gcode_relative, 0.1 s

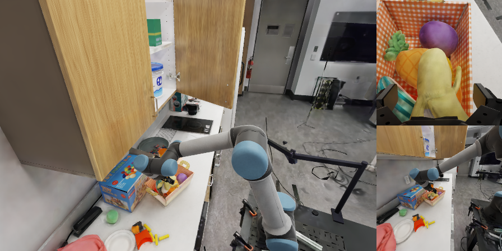R 596 -61 350, -21 -52 -83, -93 36 0, 85. Camera 282 697 1168, 21 -84 -49, -97 -24 0

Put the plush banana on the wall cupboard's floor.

G91 G1 X-0.2 Y-0.6 Z-2.1 A0.0 B-0.1 C0.3 S85.0
